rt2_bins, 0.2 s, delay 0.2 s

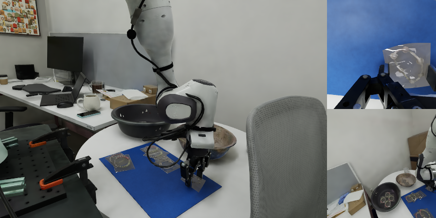R 543 -177 15, 1 -1 -100, 100 6 1, 57. Camera 82 -538 447, 62 73 -30, 77 -63 5

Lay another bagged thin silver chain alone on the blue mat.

0 128 129 125 128 129 128 0
